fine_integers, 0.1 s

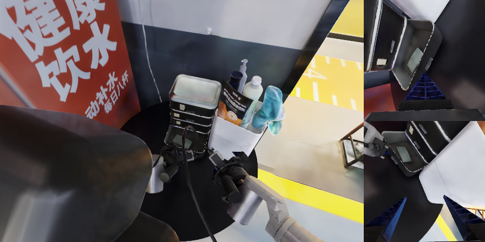R 439 -204 151, 67 34 -66, 72 -50 48, 99. L 444 13 58, 71 -7 -70, -64 -49 -59, 0. Camera 55 -162 895, 56 22 -80, 37 -93 0
43940,-20368,15142,23330,15159,12500,9948,44409,1294,5771,-22497,13624,-9931,0

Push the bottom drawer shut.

43944,-20377,15137,23308,15168,12488,10036,48287,1768,5454,-22563,13317,-10180,0
